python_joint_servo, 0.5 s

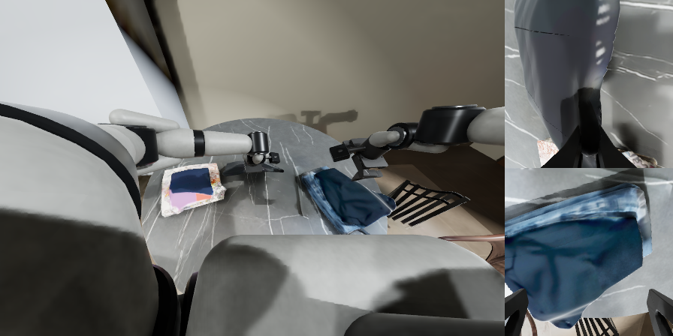R joints -93 82 -97 -122 7 25 -49, 403 -275 271, 25 1 -97, 97 6 25, 89. L joints -64 29 -79 -103 20 69 -17, 512 66 156, 39 7 -92, -91 -12 -40, 9. Torso joints 665. Base. Camera 63 60 620, 69 0 -72, 0 -100 0
right.servo_j([-1.630, 1.426, -1.689, -2.132, 0.118, 0.440, -0.858])
right.gripper.move(0.089)
left.servo_j([-1.109, 0.502, -1.372, -1.795, 0.346, 1.207, -0.304])
left.gripper.move(0.009)
torso.move(0.665)
base.move(0.000, 0.000, 0.000)

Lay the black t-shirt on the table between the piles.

left.servo_j([-0.960, 0.191, -1.385, -1.407, 0.195, 1.094, -0.354])
left.gripper.move(0.000)
base.move(0.000, 0.000, -0.002)
